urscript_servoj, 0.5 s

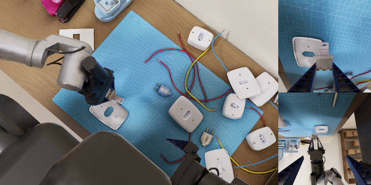R joints -23 -81 56 -127 -125 30 0, 177 -71 166, -4 81 -59, -100 -6 0, 103. L joints -23 68 -48 -130 54 66 -75, 231 177 60, 6 -20 -98, 97 22 1, 37. Camera 152 -17 1127, 14 11 -98, 64 -77 0
servoj([-0.3989, -1.4176, 0.9837, -2.2187, -2.1822, 0.5213, -0.0081]) # right
rq_move(2) # right
servoj([-0.4041, 1.1835, -0.8356, -2.2713, 0.9480, 1.1551, -1.3133]) # left
rq_move(164) # left

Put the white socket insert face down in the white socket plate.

rq_move(0) # right
servoj([-0.3679, 1.1335, -0.8629, -2.3273, 0.8851, 1.2084, -1.2603]) # left
rq_move(205) # left
